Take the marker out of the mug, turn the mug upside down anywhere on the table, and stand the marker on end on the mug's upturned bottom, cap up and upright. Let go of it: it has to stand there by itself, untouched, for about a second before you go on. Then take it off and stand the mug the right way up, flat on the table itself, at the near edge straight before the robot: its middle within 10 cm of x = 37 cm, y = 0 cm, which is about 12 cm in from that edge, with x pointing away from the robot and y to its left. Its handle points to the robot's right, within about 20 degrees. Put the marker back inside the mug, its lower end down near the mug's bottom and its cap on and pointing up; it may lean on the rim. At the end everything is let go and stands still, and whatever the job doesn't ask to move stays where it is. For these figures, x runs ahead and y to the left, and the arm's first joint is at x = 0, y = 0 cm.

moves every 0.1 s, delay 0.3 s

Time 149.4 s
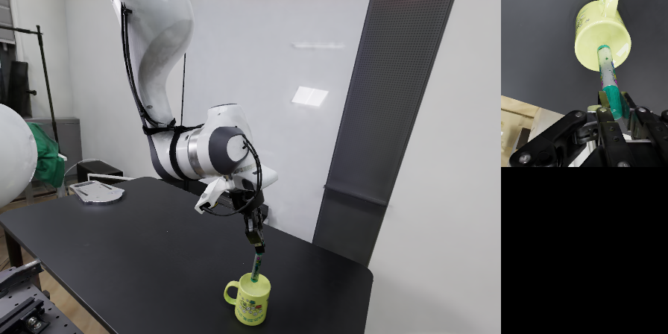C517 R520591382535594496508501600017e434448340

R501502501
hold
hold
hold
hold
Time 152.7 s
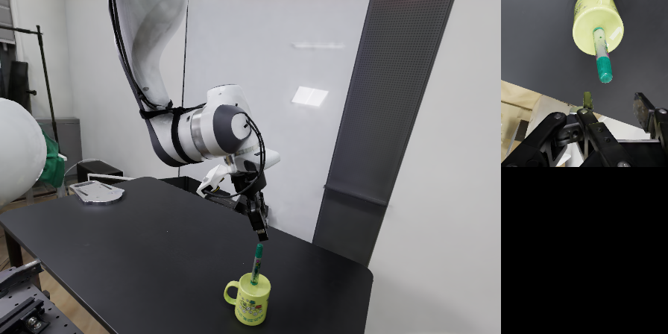C517 R521581383537593497507501600046e431444332

R491497498
R495498499
R498499500
hold
R502500500
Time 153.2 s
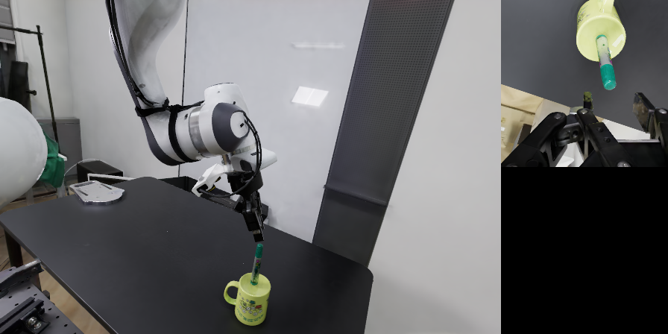C517 R518581382535594497508500600046e432443329

R503501500
R503501500
R503501500
R503501500
R503501500
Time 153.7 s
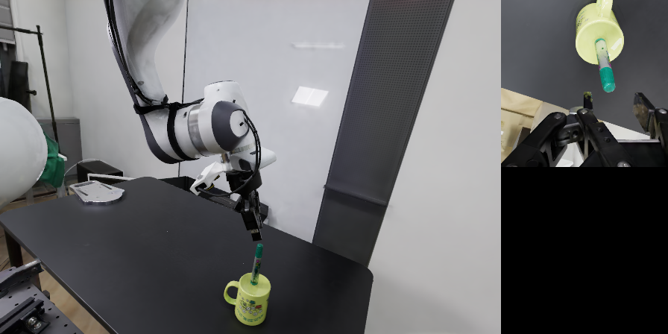C517 R517580382534594497508500600046e432442327

R503501500
R503501500
R503501500
R503501500
R503501500
R503500500
R503500501
R503499502
R502499502
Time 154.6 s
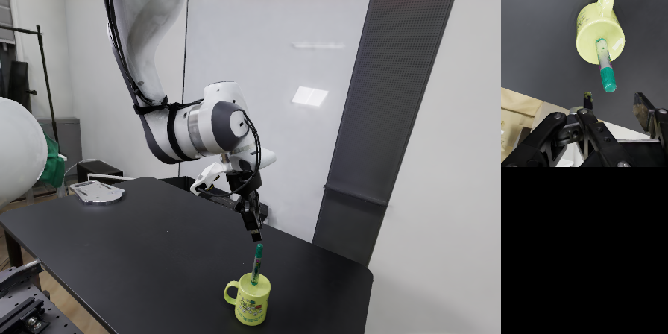C517 R517581382535594497508500600046e432442328

R502499502
hold
hold
hold
hold
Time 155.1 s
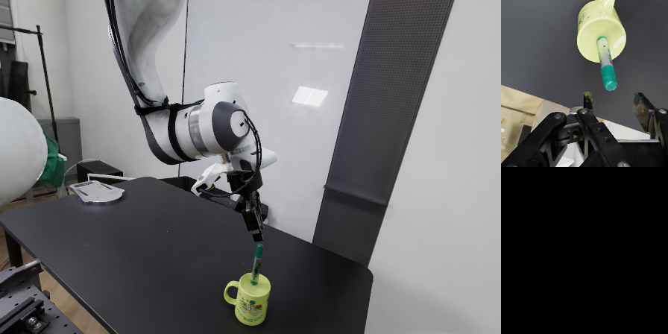C517 R518581382535594496508501600046e432443329

hold
R500505501
R502509501
R504520500
R506529499
R507532498
R509531497
R508523498
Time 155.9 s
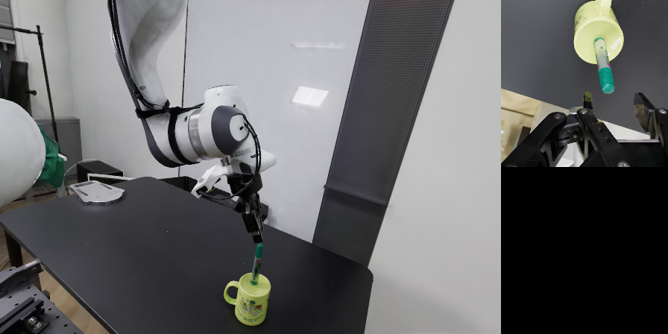C517 R518584383535594498509499600046e433444333

R507514500
R505506502
R503500502
R502497502
R502496501
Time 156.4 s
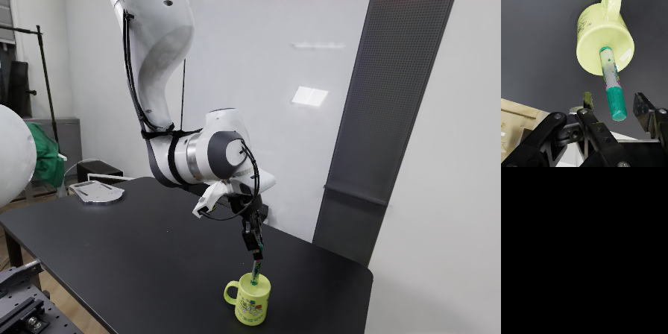C517 R520594381536593496509501600046e435449342

R501496501
R501496501
R500497501501498500460
R499497501501499500460
R499498500500499500460
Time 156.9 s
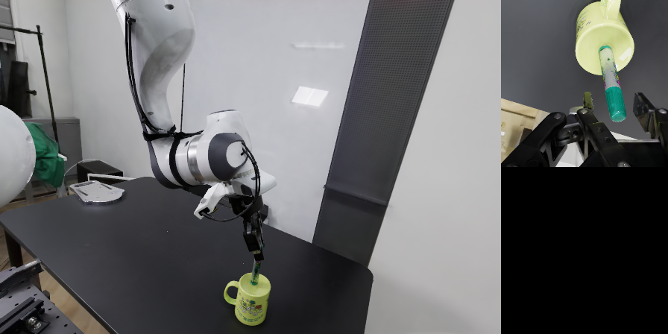C517 R520594382536593496509501600046e435450343

R498498499500500501471
R498499499500500501483
R498499499500500500483
R498499499500500500483
R498499499
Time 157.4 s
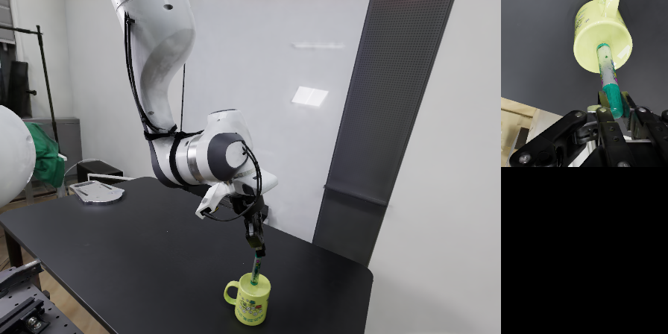C517 R521593382536593497508500600017e435450343

R498499499
R498499499
R498499499
R498492498
R498485498
R493474510500499501490
R486465523
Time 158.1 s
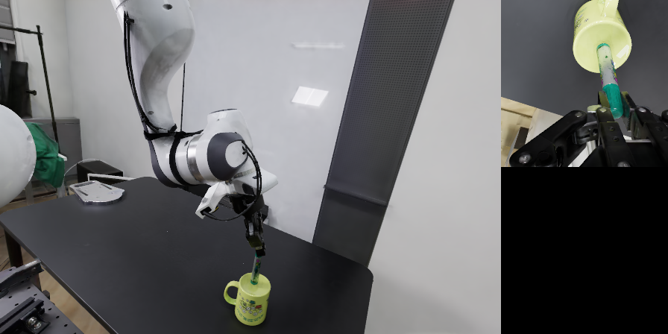C517 R521593382536593497507500600017e434449342

R481471536
R481478544501498501490
R484488546
R488495546
R488499548499501499490
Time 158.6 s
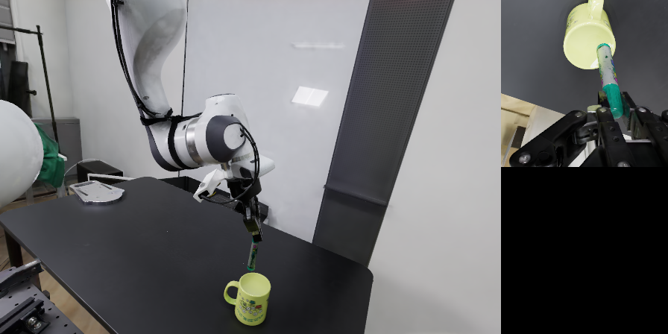C517 R516584390534594498505500600017e431447338

R489501549
R491510549498501498490
R494519548498501497490
R496526544498502497490
R502539532498502497490
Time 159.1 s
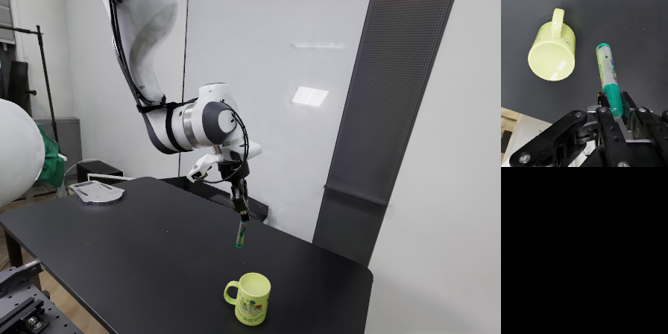C517 R508581407533594501501499600017e428447340

R506549521498503497490
R510554514498503497490
R511557510499502497490
R511556509500502498490
R509547509
